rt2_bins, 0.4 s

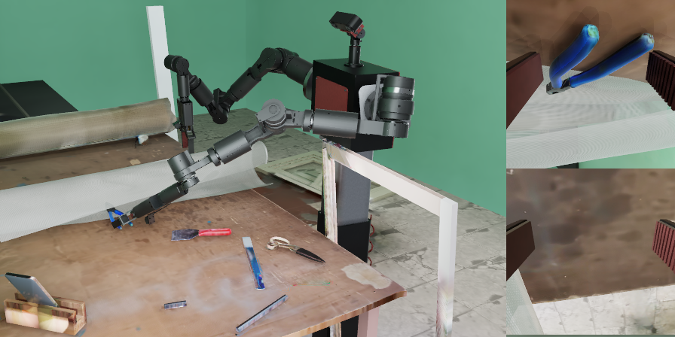R 428 -439 108, -4 -1 -100, 2 -100 1, 86. L 755 -52 18, 51 -66 -55, 80 61 0, 79. Camera 940 1736 842, -32 -88 -34, -94 34 0

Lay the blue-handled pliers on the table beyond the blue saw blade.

0 128 128 128 128 128 128 0 123 125 127 128 128 123 18
